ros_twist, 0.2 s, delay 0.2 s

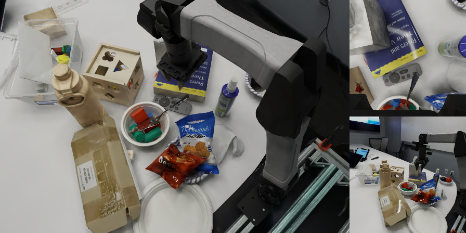R 382 33 180, 9 -26 -96, -98 -18 -4, 40. Camera 102 268 701, 34 -29 -89, -64 -77 0

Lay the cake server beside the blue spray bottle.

twist: {linear: {x: 0.000, y: 0.001, z: -0.034}, angular: {x: 0.03, y: 0.09, z: -0.10}}
gripper: {position: 0.040}
